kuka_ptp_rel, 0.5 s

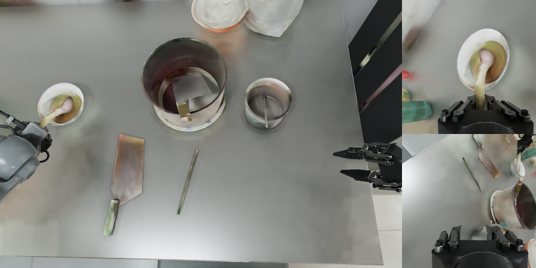R joints 18 7 -59 98 12 35 -50, 474 -257 232, 26 66 -71, 63 44 64, 49. L joints -27 -29 90 -79 -61 39 -11, 617 516 94, 57 32 -75, -42 -67 -61, 18. Camera 320 -7 878, 32 7 -94, 1 -100 -7

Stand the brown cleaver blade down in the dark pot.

R: GRIP(48.7)
L: PTP_REL {A1 -0.05, A2 -0.12, A3 0.22, A4 -0.04, A5 -0.12, A6 0.20, A7 -0.41}
L: GRIP(36.2)
